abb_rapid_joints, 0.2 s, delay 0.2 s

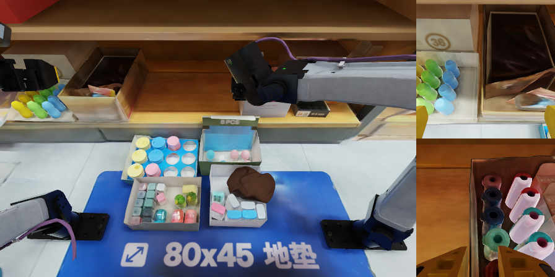R joints 52 106 85 -24 43 32, 384 -92 214, 86 -1 -51, 0 -100 3, 20. L joints 19 52 64 -47 15 9, 274 450 314, 84 2 -54, 3 -100 1, 93. Camera -99 13 559, 61 2 -79, 3 -100 0
T_ROB_R: MoveAbsJ [52.0,105.8,84.7,-23.7,43.2,32.3], vmax, fine, tool0;
T_ROB_R: g_MoveTo 19.7;
T_ROB_L: MoveAbsJ [19.2,51.7,64.3,-46.8,15.0,9.3], vmax, fine, tool0;
T_ROB_L: g_MoveTo 93.0;

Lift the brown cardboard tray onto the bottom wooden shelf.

T_ROB_R: MoveAbsJ [59.2,96.0,78.0,-33.0,46.0,39.3], vmax, fine, tool0;
T_ROB_R: g_MoveTo 42.2;
